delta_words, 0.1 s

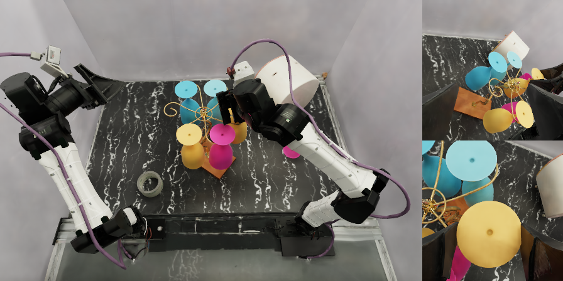R 59 596 480, -29 45 84, 93 -8 36, 75. L -281 481 461, 52 11 85, 73 -58 -37, 88. Camera 959, -3 86 51, 100 3 0

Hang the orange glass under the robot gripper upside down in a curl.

R left 1 up 1 near 3 tipnear 1 tipleft 1 close 20 L right 0
